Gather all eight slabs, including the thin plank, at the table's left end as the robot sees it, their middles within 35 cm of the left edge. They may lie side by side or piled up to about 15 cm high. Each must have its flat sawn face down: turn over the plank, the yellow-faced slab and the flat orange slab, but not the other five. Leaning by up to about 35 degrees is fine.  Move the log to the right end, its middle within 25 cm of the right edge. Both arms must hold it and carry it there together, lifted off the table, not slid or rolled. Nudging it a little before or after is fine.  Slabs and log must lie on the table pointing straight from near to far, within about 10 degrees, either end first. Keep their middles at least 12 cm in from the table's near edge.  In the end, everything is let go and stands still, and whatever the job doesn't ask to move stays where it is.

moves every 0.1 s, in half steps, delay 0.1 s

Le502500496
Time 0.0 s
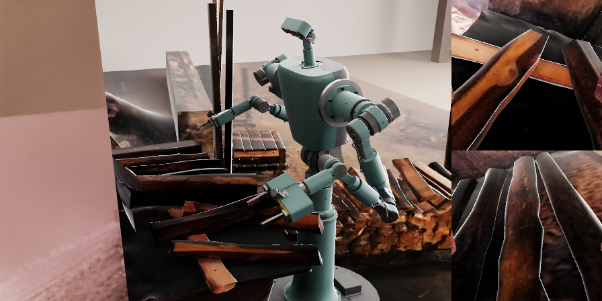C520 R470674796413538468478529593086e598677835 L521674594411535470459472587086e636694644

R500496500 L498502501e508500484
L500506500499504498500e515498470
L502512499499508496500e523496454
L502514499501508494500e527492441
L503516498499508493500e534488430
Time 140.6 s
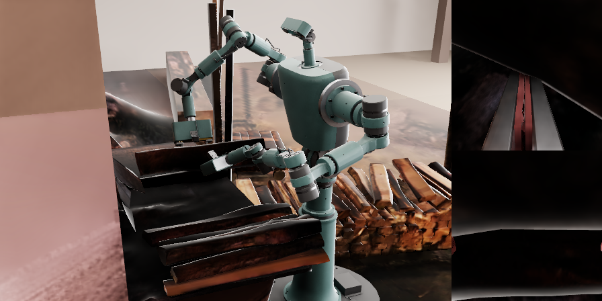C520 R470682727515585450404500472086e509567761 L478683702437552558568500573000e550635592

R495496517 L493492533503500500500
R495496517497496500500 L492490532
R495496517 L492492535
R501496507 L496492524
R501496507 L496490524501500502500
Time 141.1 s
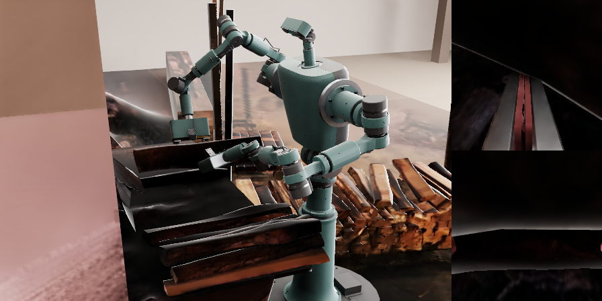C520 R468682734515586451405500470086e506567764 L476684708437552558567500574000e546635598

R497496512 L492490529
R495496517 L493492533
R497496515498496497500 L493492533502500503500
R495496517 L492490535
R501496507 L496492524e488490520
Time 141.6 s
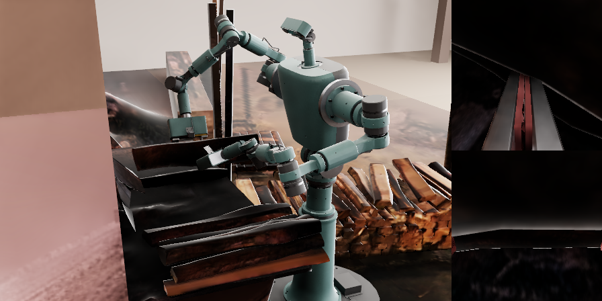C520 R465682740516586451405500469086e503567766 L474684714436552557566500575000e543636604

R499496506 L496492524e488488520
R497496512 L492492529501500502500
R495496517 L493490533
R495496517496496498500 L493492533
R495496517 L492492535501500502500
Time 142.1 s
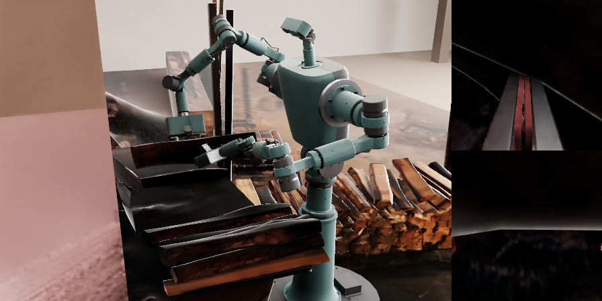C520 R463683746516586451405500469086e499567769 L471683720435551556566500575000e541635610

R501496507 L496490524
R502496506 L497492522
R497496512 L492492529
R497496515 L492478555502502503500e486492544
R492498519499496498500 L492482545
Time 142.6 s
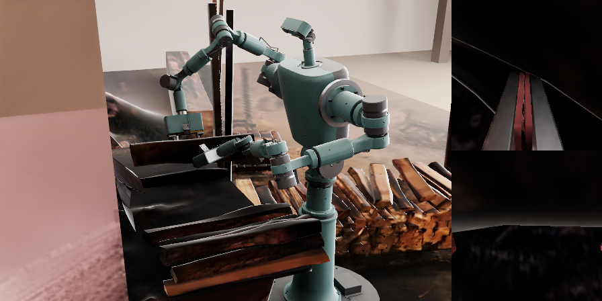C520 R461683751517585451405500467087e496568772 L469684725434552555564500577000e539635615

R496496514 L494492535
R498496507 L493476562502504503500e486488550
R498498507 L500450594508510507500e483482562
R494498515497496502500 L498436611509512511500e482480570
R496498514 L502434628509516511500e479476583
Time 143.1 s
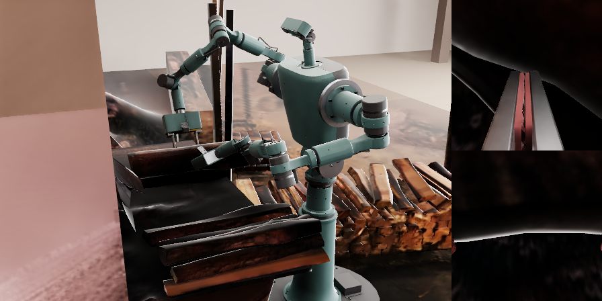C520 R459682755519584450406501467087e494568775 L466686725433553552561499579000e538636618

R494498515498496501500 L503474574502506503500
R492500519 L489502529
R497500510 L490500523
R496500511 L491502525
R491502515 L490502526
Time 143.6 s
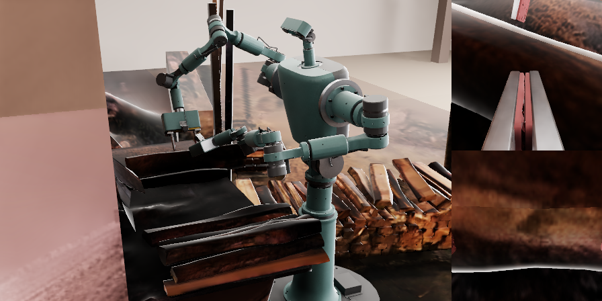C520 R458681757519584449406500465087e492569777 L464680741434550556564499577000e536632632

R489502519 L489502531
R491502517 L485510545e499494554
R489502519 L497510561e500494561
R489502519 L490500549
R491502517 L488502533
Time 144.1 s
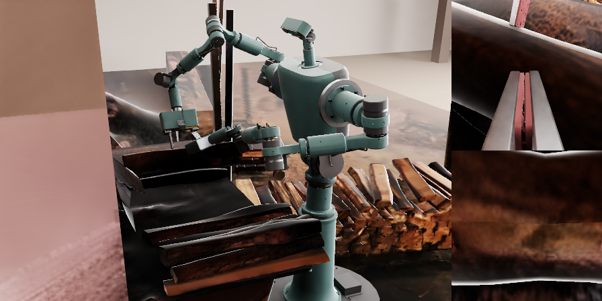C520 R455682762519584449406500465087e489570780 L460680748433550556564499577000e535631640

R493502511 L497508538e503498543
R491504512 L491504530
R496512514e486514508 L492514547e507498558
R500500500 L500500500500500500500
R500500500 L500500500
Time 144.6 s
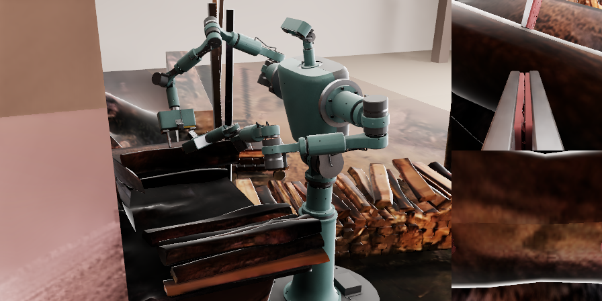C520 R453682765519584449407499464087e487571782 L456680748432549554562499579000e535631643

R495502504 L506494498
R500500503 L500498497
hold
hold
R491498517 L503512488500502497500
R482494535 L505526478499504496500
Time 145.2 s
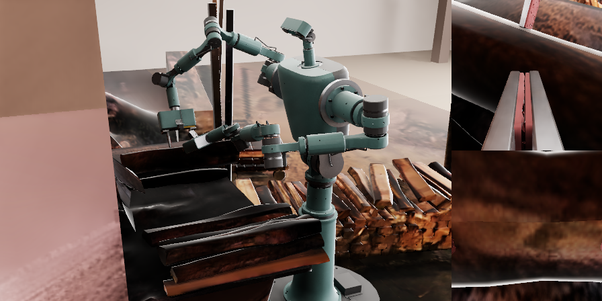C520 R453682766519584449407500464087e487571783 L458680749433550555563499578000e535630643

R475506540 L505532473498504497500
R476520537 L509534475495504497500
R478528533500498500500 L505534481
R478532533 L502534486498502497500
R481536525 L501532494
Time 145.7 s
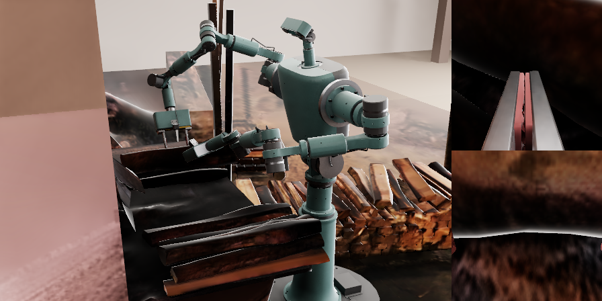C520 R447686775520584449407500464087e481576788 L459688743436553556565499576000e536633638

R484538518 L498528501
R494534505 L499528506
R501532492 L499528508
R506530485 L499530508
R508528484 L499530508
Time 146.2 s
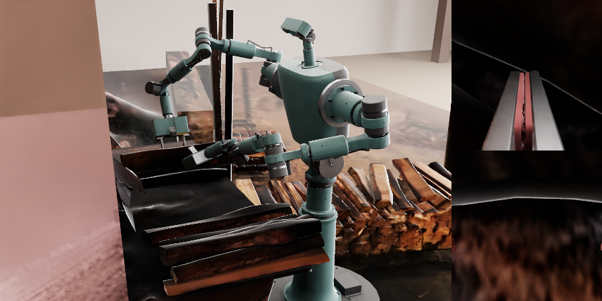C520 R445695778520584449407500464087e477583791 L458696743436554555565499576000e537638640

R506520485 L499516511
R506514485 L498504514
R506506485 L496500511
R504500486 L497500510
R504500486 L501500507
